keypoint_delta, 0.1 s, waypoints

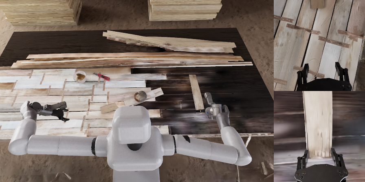R 525 1199 493, -1 93 36, 100 0 2, 61. L -535 1116 430, 47 87 17, 33 0 -94, 71. Camera 1224, 0 87 50, 100 0 0

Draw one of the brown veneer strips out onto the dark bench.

R501500499526499500474499499 L499501500503499496500500505
